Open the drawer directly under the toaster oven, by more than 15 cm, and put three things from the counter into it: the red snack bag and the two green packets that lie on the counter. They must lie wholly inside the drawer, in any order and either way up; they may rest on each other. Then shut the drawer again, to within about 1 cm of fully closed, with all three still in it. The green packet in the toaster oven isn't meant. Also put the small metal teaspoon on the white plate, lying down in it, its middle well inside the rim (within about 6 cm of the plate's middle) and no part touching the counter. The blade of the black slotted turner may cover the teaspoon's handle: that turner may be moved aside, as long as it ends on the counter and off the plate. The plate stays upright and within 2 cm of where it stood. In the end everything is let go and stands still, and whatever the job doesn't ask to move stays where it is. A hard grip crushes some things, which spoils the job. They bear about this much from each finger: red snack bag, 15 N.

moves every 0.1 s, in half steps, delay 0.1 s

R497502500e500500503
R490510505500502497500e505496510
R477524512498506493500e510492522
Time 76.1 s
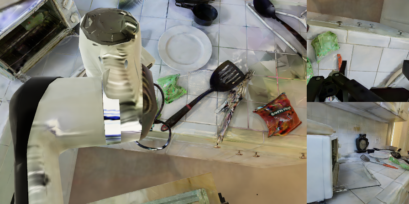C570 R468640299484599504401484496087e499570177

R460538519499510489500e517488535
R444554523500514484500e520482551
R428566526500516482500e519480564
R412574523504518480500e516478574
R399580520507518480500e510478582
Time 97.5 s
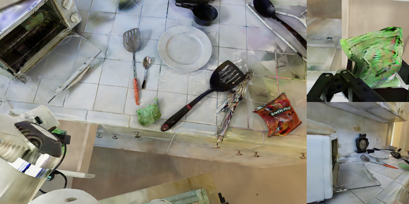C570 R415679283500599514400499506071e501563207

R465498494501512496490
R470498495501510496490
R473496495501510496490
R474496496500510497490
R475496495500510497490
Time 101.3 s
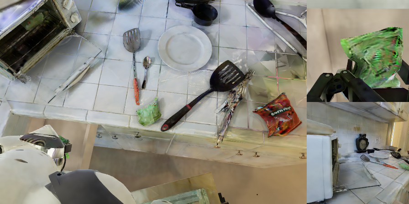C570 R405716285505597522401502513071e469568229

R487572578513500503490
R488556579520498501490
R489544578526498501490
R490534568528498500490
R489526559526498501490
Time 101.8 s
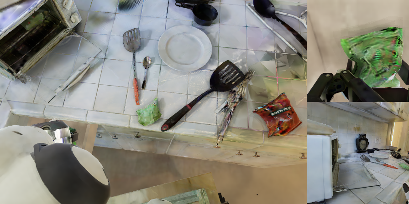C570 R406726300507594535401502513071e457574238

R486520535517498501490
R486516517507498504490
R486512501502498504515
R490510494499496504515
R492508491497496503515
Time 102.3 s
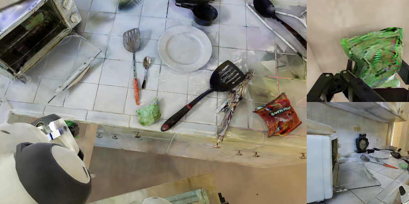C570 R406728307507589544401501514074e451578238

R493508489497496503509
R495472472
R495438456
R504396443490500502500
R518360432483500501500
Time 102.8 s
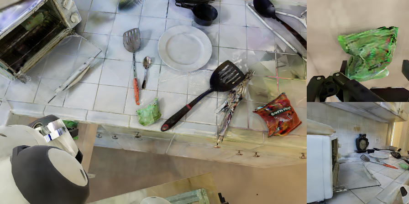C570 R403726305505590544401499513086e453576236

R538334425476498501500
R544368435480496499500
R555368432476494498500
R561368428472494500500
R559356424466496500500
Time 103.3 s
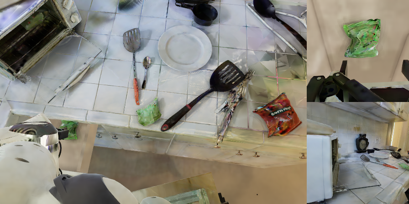C570 R403703298503594535401498515086e473566226

R552360426467494501500
R548372425470492501500
R536416436477492502500
R528456448483492501500
R521486460487494500500
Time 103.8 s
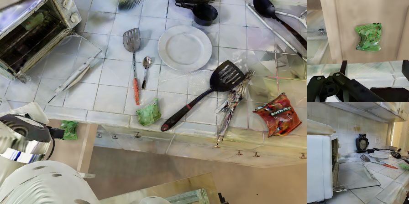C570 R409681291502598522401499516086e494563217

R518502466490494497500
R516504472491494498500
R514502475491494498500
R512498479493496499500
R509494486
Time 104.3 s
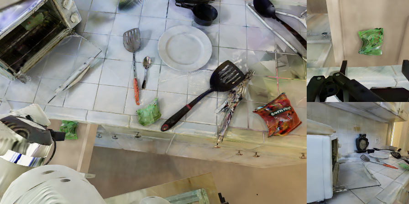C570 R410681288502598519401500514086e497563215

R505494491
R503496497
hold
hold
hold
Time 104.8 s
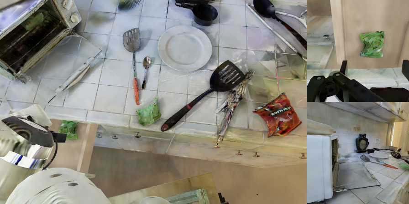C570 R411680286502599517401500513086e499563214

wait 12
R497498503
R497498503
R497498503
R502496507e500500497
R517492517500506500500e504500493
R540488534500512500500e510500485
R570480551499520502500e518502476
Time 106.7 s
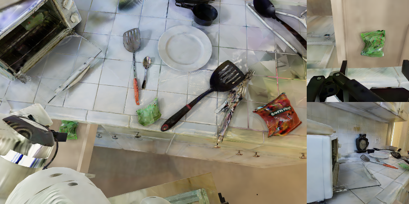C570 R412680288502598517401500514086e499563214

R599472563499528502500e527502462
R626464568497532503500e531504448
R650454564497536503500e534506432
R668448556497540503500e532508419
R681448546499542502500e524510410
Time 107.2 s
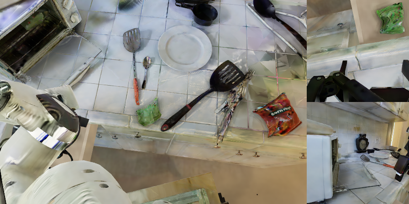C570 R432676302505599516406499535086e500563209

R688448531499542502500e512512403
R690452514500542500500e499514399
R686456497500542500500e485516401
R677462482500540500500e474518404
R661466471500538500500e466518411
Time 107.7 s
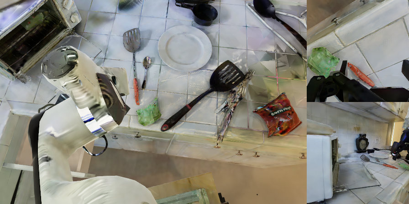C570 R467667312510599514421499562086e499564196

R642472463498534499500e459518421
R617476460498528499500e460518432
R589482460500522497500e464516443
R558488465500514500500e475514455
R529494469e486512464
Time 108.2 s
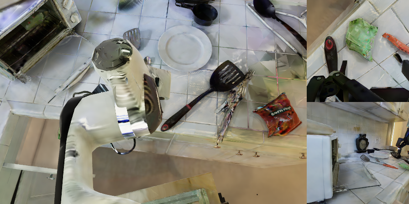C570 R492663310513598511437500578086e493566187

R511498475
R501498477
R500500479
R500498479
R501498480
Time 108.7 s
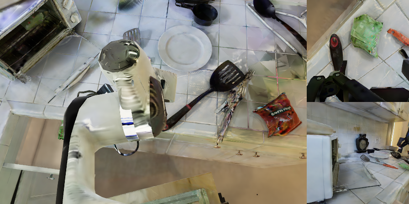C570 R494662309514598511439500579086e491567185

R501498483
R503498487
R501498493
hold
hold
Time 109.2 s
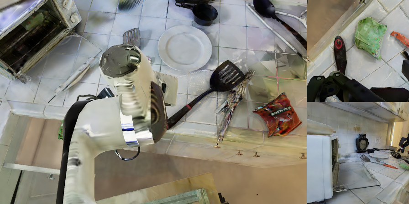C570 R494662306513599511438500579086e491568182

hold
hold
hold
hold
hold
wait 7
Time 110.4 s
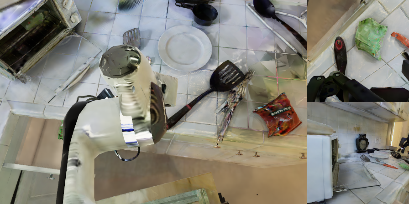C570 R494662306513599510438500578086e491568182

R500498503
R500498503
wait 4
R502530501500504500494
R502560501500508500494
R500574503501510498494
R500592500501512498500
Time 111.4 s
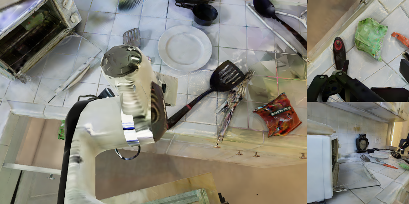C570 R495665306513599510439500579080e491567184

R500600500501512498500
R501590498503510497500
R501584498503508497500
R503580500504506495500
R504562498504504495500
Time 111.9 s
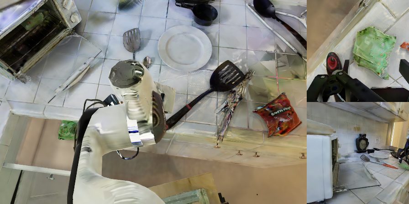C570 R494681307512599508442500582080e490564193

R504548498504502495500
R503530497504502495500
R503516497505502497500
R503508497505502497500
R503504497505502497500
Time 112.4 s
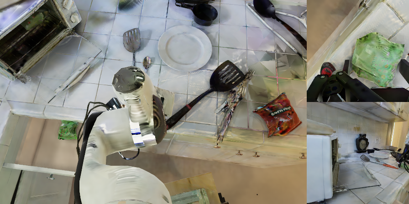C570 R494688307512599508443501582080e490563199

R502504494504502495460
R502504494504502495460
R502504494504502495460
R500504494504502498460
R498466493501500498460
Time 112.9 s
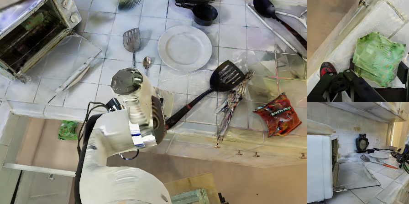C570 R495688308514599509443500582064e490563198

R496430492500500500460
R469398484500492500460
R440374478499484502490
R410400471497476503490
R396432465496470505490
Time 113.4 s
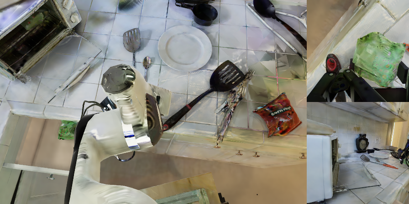C570 R492678306516598511442500581064e490565190

R393466462496468505490
R396488462493468505490
R397500460492468506490
R399502459492468506490
R399500459492468506490
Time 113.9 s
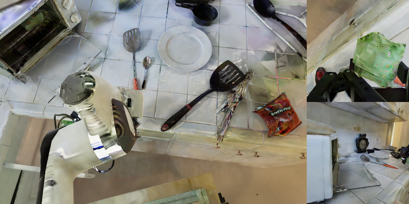C570 R474673301514598514430500571064e492567183

R397498460493468505490
R397498460493468505490
R396498462493466505490
R396500462493466505490
R396502465493466505490
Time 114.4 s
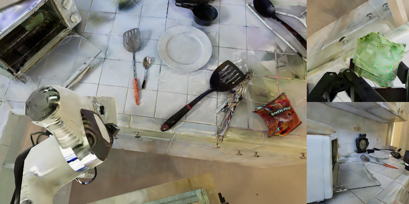C570 R457675295512598515419501558064e494567183

R394504468492468506490
R390504469492468506490
R390504472492468506490
R386504474492466506490
R383502474492466506490
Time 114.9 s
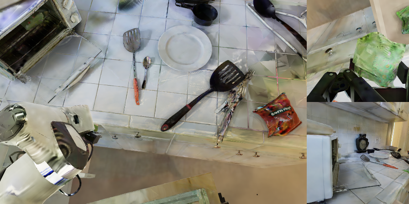C570 R441676289509598517410501544064e495567185

R383502474490466505490
R383502474490468505490
R387502475490470505490
R395502479490472505490
R408502482489474504490
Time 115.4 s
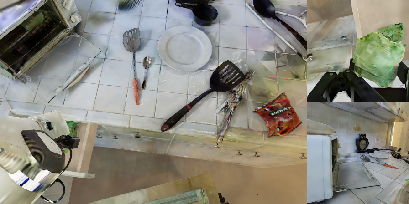C570 R424678284506598518404501529064e493565190

R429498487489480504490
R438498490490484505490
R444496492490484505490
R447496489492486504490
R449494489492486504490
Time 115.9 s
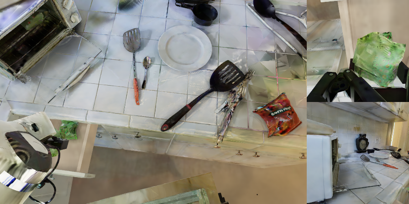C570 R416679282505598517402501521064e491564195

R451494490492486504490
R454494490492488504490
R454494490492488504490
R455494491492488504490
R460494492493488505490
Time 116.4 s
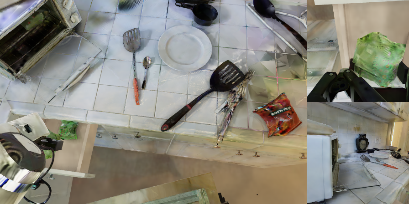C570 R412679281504599517402501517064e489564197

R465494494493490505490
R473494495492492504490
R475492495493492502490
R475492495493492502490
R475492495493492502490
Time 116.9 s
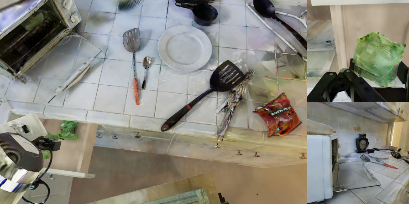C570 R410680280503599517401501516064e489563198

R478492495493494502490
R487496497494496500490
R495498496
hold
R504500498
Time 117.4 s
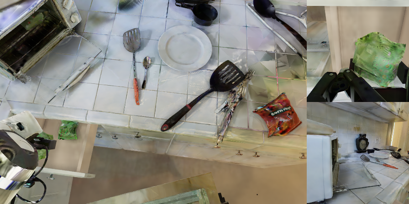C570 R406679280502599514401500512064e488563200

R506498500
R506498500
R504498501
hold
hold
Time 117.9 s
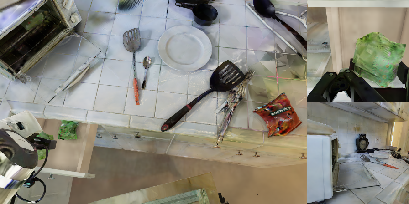C570 R407679280502599513401501512064e487563200

hold
R500528497
R495558496
R495572496503500500490
R491594498
R490604499507502501490
R489608501507504501490
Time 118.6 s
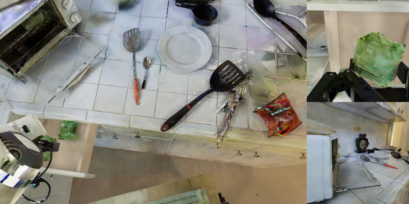C570 R406687279502599512401501511064e485563205

R487612502507504501490
R486612501506504502490
R484612500506504502490
R483612496505504504490
R478612492503504505490
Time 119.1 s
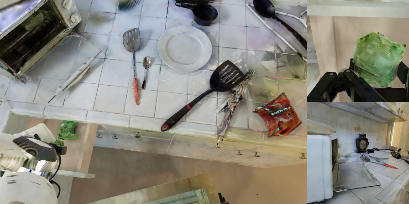C570 R406705279505598517401503511064e476564219

R475610489502504507490
R470610498501504508490
R469610505501504508490
R469602508499504507490
R469578524499504507490
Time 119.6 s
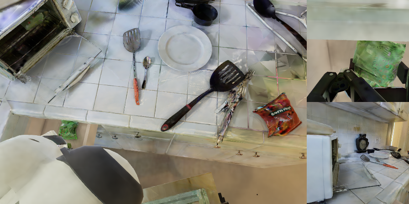C570 R406723281506598521401503511064e469570237

R472552539499504507490
R473528556501502508490
R478514563504502508490
R484506565515498507490
R488502566523496504490
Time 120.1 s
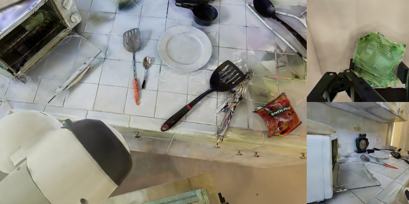C570 R405730292506597523401503514064e464576247

R490500562531498503490
R488498555533500502490
R486500532524502502490
R484504513516502503490
R485510496506500505490
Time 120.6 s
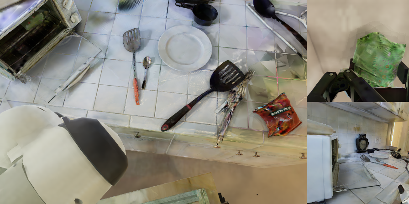C570 R406728305507591540401502513064e462577248

R488512487
R490514484
R489514482
R487514481499500504516
R489514482497500503516
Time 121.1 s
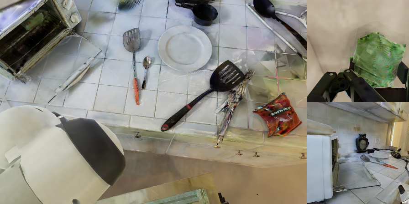C570 R406728306507590543401502513064e462577248

R490512487497500503516
R494506492497500503510
R494468479
R494430464
R503386450493500502507
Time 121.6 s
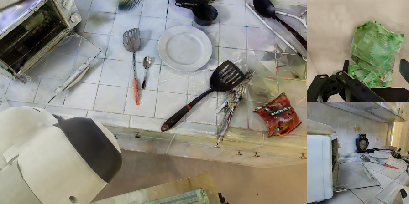C570 R404729304506591542401500513080e461577247

R519350437486498501507
R531372451488496498505
R550368453486496498500
R557408464490496497500
R560394457483496496500
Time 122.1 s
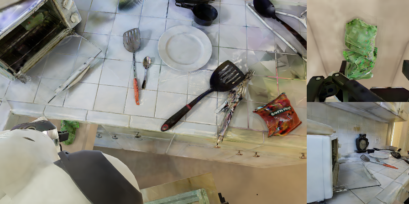C570 R401710297502594535401497515087e470568232

R563376451480496496500
R563352441474496496500
R555378450481494497500
R550392448486492498500
R547412448484494497500
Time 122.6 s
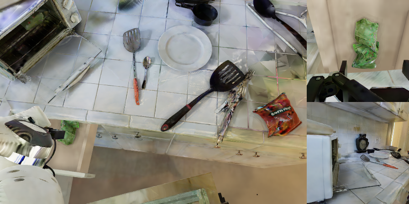C570 R405689292502597524401498515087e482563215

R542444457486494498500
R533466467488494498500
R526484475491494498500
R522498477491496498500
R522500477491496498500
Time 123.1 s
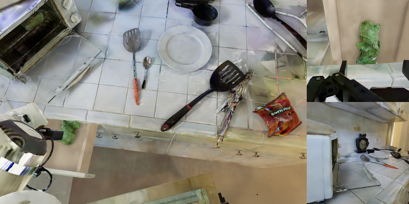C570 R409680289502598520401499515087e489563206

R521500478491496498500
R517496483496496499500
R512494489
R506494492
R504496495
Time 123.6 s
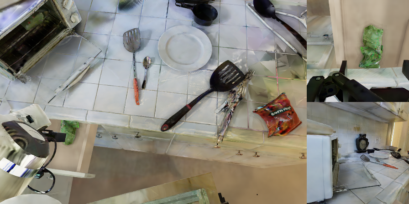C570 R411680287502598517401500513087e490563205

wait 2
R497502503
R497504503
R497504503
R497504503
R497504503
R497504503
R497504503
R497502503
R497502503
R497502503
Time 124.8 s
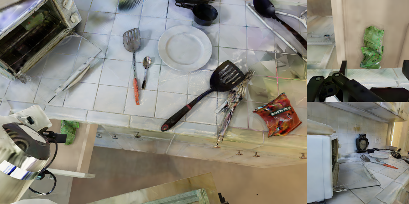C570 R412680286502598517401500513087e491563203

R496500505
R496498505
R496498505
R496498505
R499498510e496500505
R509496523500504500500e494500508
R522492545498506499500e488500511
R541488572497510497500e483498517
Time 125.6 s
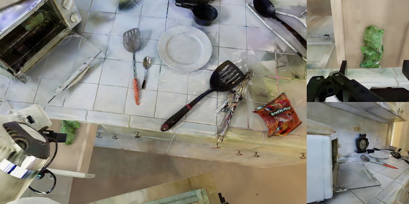C570 R412680287502598517401500514087e490563204

R563484598495512496500e478498523
R586480618494516495500e476498532
R610476630492520494500e475500539
R634472639490522494500e476500547
R658470644488524495500e480500554
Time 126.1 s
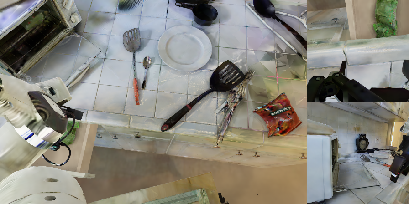C570 R426676307505599516403501525087e487563208

R685468644487524497500e487502562
R710468639486526498500e494504569
R735468625486528498500e503506574
R758468611486530501500e515508575
R777466588486530504500e526510574
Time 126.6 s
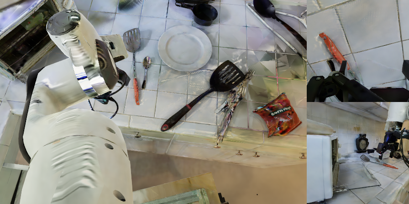C570 R467670334510599510410504542087e486563218

R690476554489520504500e522508555
R700476536488520505500e531510553
R717474516489522507500e541510548
R765468496491526508500e555512547
R704476492492518506500e544510535
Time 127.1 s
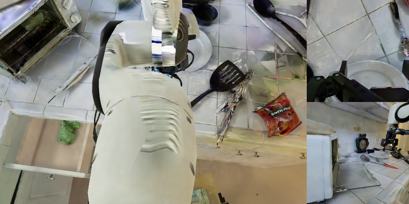C570 R513665344509599504418505558087e492564227

R715476472492518509500e551512533
R716476452492520509500e558514528
R742472427494522510500e568516521
R760470403495524512500e578518513
R750472387498524512500e583518505
